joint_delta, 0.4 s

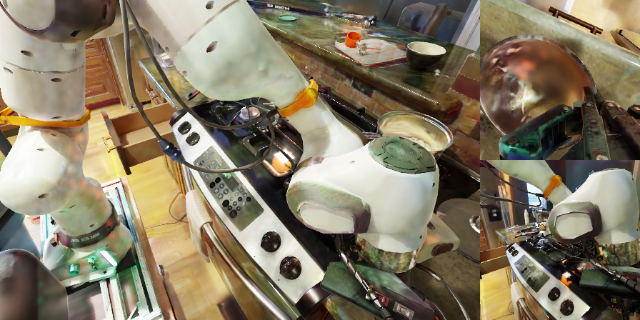R joints -16 19 -30 -120 12 150 -78, 443 -460 256, 11 -20 -97, -40 89 -23, 4. Camera 128 -516 802, 35 65 -68, 88 -47 0

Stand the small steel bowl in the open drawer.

R514469482507469462521496
